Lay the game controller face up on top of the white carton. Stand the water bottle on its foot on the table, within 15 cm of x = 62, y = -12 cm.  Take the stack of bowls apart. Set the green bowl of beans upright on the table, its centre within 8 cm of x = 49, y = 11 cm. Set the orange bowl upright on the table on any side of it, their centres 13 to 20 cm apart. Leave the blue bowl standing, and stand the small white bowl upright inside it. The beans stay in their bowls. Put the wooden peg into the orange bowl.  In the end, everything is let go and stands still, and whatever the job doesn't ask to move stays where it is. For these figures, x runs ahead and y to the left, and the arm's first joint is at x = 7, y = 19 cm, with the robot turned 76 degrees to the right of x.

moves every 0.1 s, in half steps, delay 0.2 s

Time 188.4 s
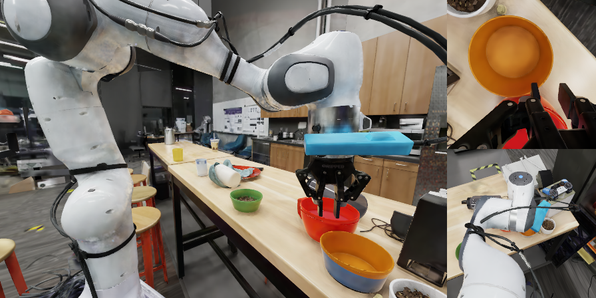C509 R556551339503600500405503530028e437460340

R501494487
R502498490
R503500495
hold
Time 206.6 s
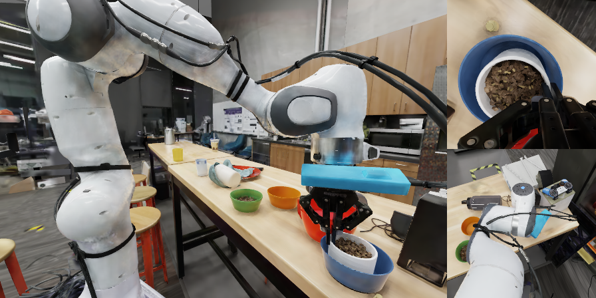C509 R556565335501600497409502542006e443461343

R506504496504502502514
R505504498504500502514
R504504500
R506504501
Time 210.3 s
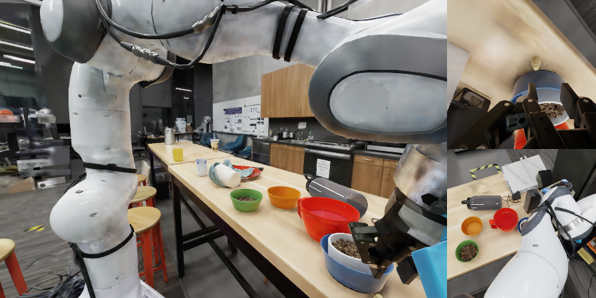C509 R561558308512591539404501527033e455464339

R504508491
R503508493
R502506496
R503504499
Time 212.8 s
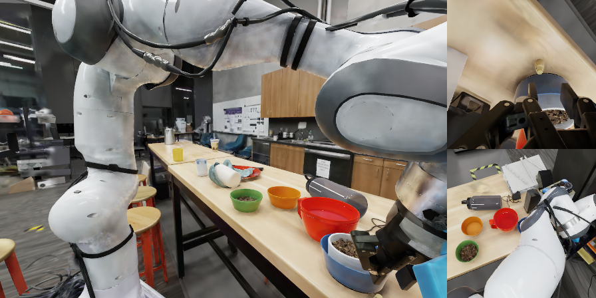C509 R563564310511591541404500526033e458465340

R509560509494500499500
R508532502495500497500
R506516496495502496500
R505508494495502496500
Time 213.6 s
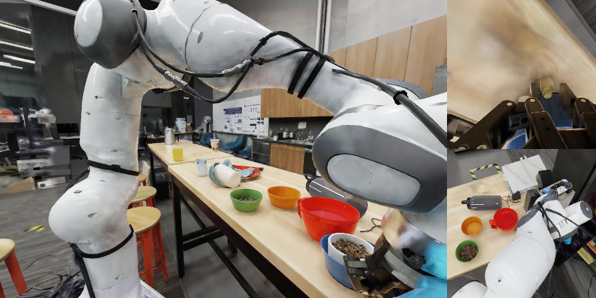C509 R564576314511591540403500526024e464467342

R496490494498500499489
R491474487500500500489
R485434475500500500489
R480396466
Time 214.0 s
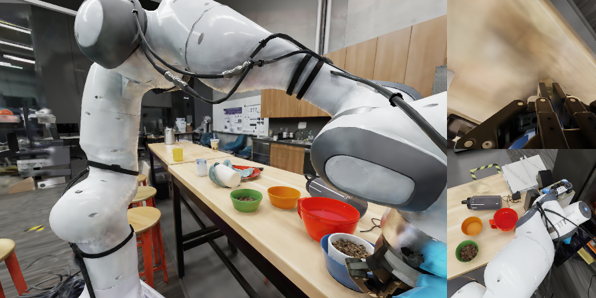C509 R565577314512591539404501526012e463466342

R475374502496494503490
R472366540496490505490
R473390596493486506490
R474414636490482507490
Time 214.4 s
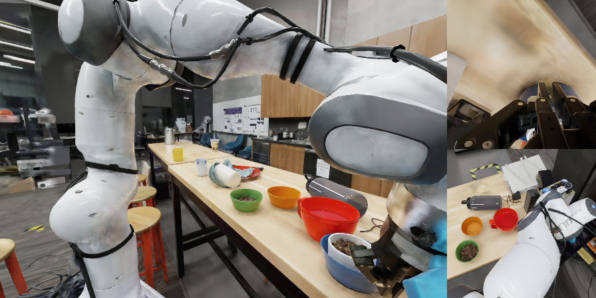C509 R564566311513592538403504525012e457464340

R471446661489480508490
R469468669488480507490
R470482663486480507490
R475490656485482504490
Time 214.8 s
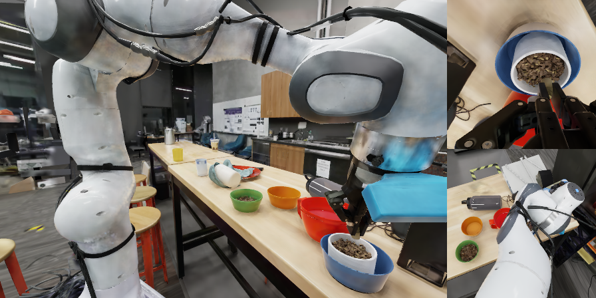C509 R562554332509593536401504515012e446461340

R478494651483482503490
R481496650483484503490
R485498650483484503490
R488498649484484501490
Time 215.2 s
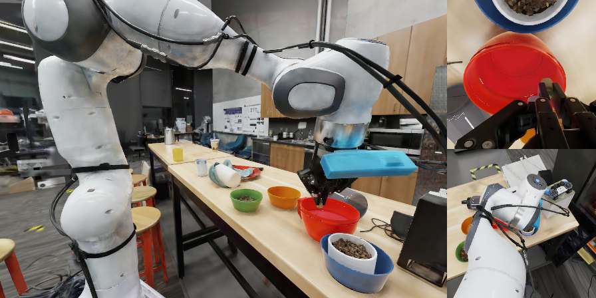C509 R559552359503594533400503502012e442461342

R490500648482482500490
R496504646482482500490
R503508640481486502490
R511508638483488503490
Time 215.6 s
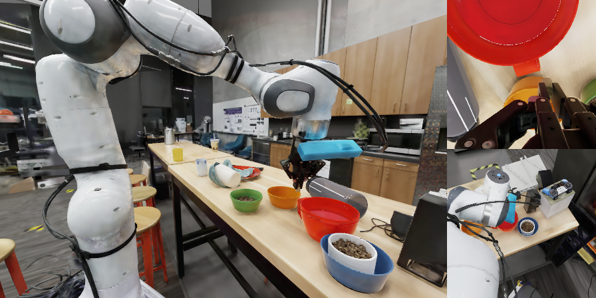C509 R556552385500596528401503490012e442460346

R519508610486494502490
R524506584487498500490
R527504541488502501490
R525502512491504500490
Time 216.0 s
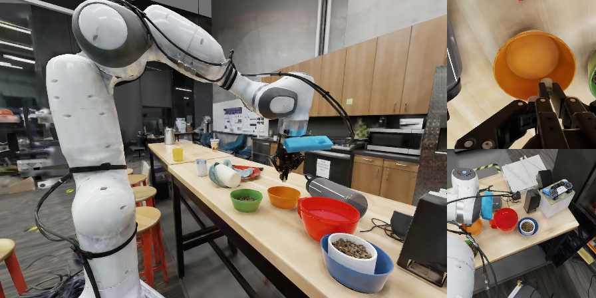C509 R553553407498597524402502482012e446461351

R524498496491504500490
R520496490493506501490
R519496489493504501490
R519498489493504501490
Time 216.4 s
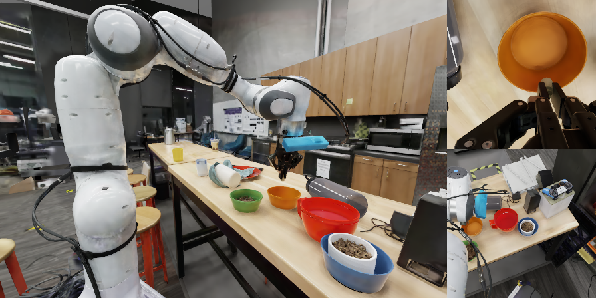C509 R554554412498597523402502481012e448462354

R516498490493504501490
R508500493495502502490
R502500496
R496500498
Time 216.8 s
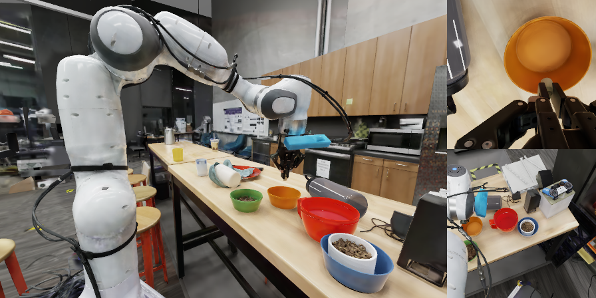C509 R557553411499598521402503483012e449462354

R496498500
R496498500
R496498500
hold
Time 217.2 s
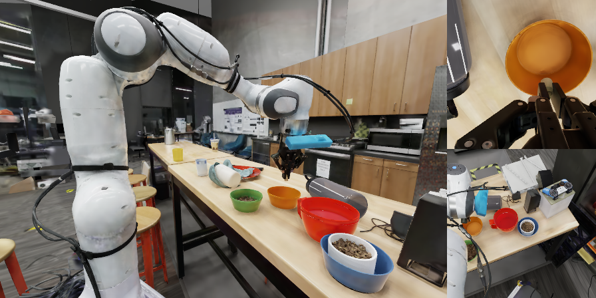C509 R557554410498598520401501483012e450462355

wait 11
R493518497
R489538495
R489572495
R493600497
R498608499
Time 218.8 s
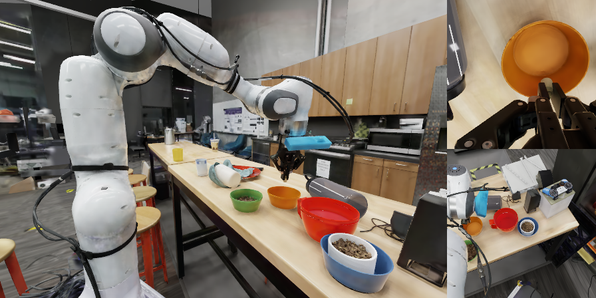C509 R556556410497598519401500483012e450462355

R505606504
R508586506
R511566510505500498490
R513540510506500496490
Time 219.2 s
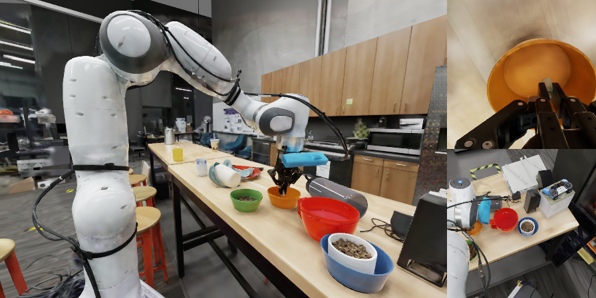C509 R554569408496598518401499483012e452463356

R513522510506500496490
R512510512506500496517
R512506512506500496517
R512506512506500496517
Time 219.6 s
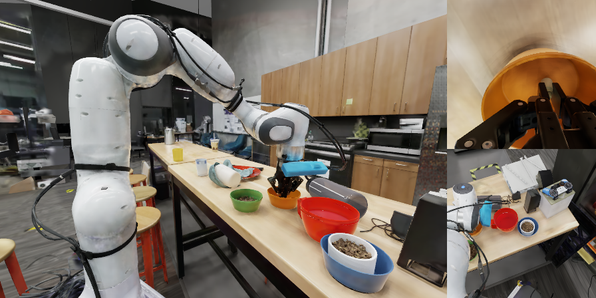C509 R554575408496598517401499483012e454464358

R512506512506500496507
R509508509505500498500
R505508504
R503508504
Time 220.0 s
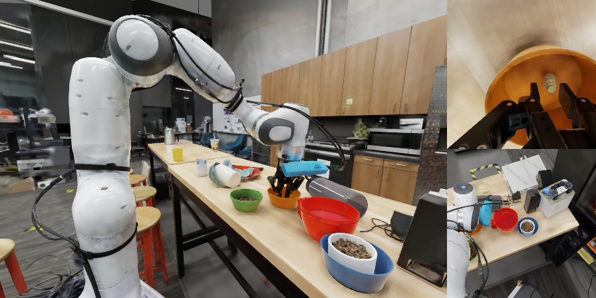C509 R554575409497598519401501483029e454464358

R502504501
hold
hold
hold
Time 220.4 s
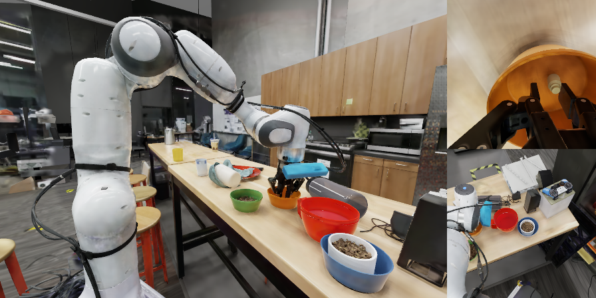C509 R555576409498598520401501483029e455464358

hold
R500478500
R500460500
R502414501
R501374498
R526346506496500503540
R552336507493502501540
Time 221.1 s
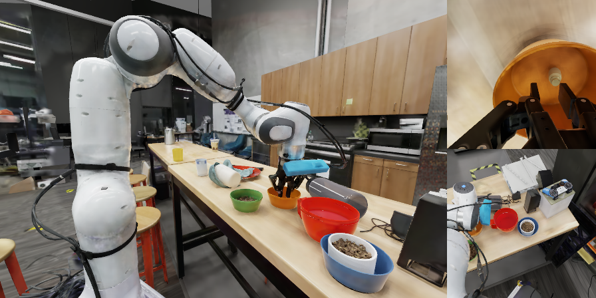C509 R556571411499598521402502483029e454464358

R590356516490502502540
R619384525486504502540
R648432532485504504538
R671472540482504505528
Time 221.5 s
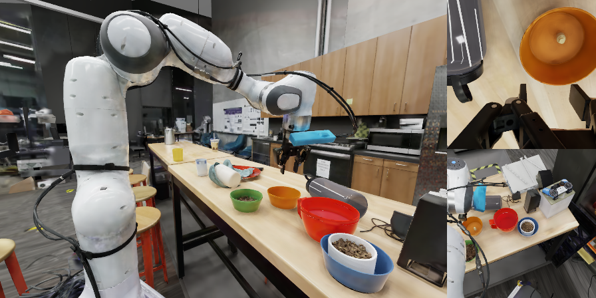C509 R563547414500597524402504482056e454464357

R660532540481504507519
R642576536483504508509
R598590526486504507500
R560582517490504507500
